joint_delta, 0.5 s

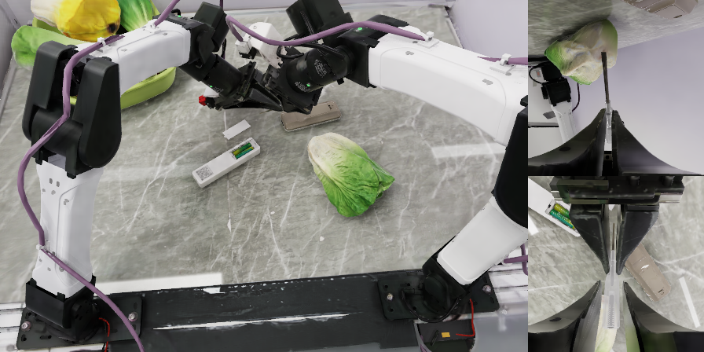R joints 32 94 75 -34 -12 -32, 338 -69 153, 39 48 -78, 89 -41 19, 24. L joints -29 130 104 -49 48 -95, 354 -51 119, -21 -74 -64, 88 -42 20, 8. Camera -130 9 715, 48 -4 -87, -8 -100 0

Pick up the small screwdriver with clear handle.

R499497496502499500476 L499500500499499502492
